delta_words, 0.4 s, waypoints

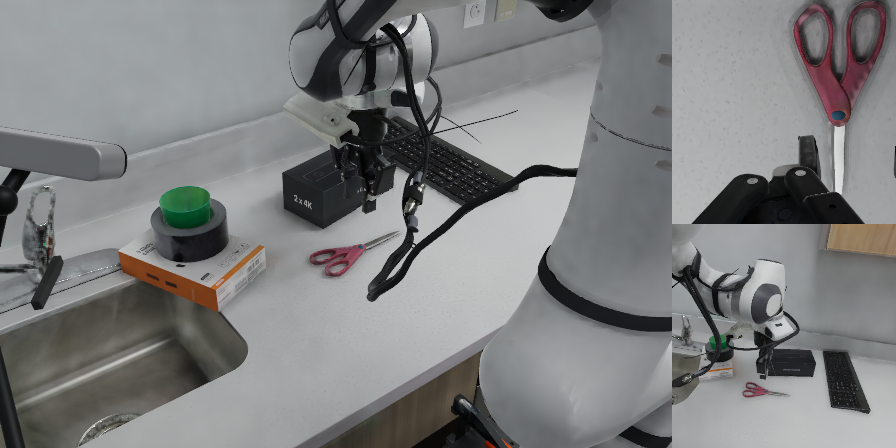R 38 533 871, 0 100 0, -58 0 82, 41. Camera 645, 0 56 83, 100 0 0

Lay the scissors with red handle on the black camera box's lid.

R right 6 down 100 away 7 tipnear 1 ccw 1 close 1
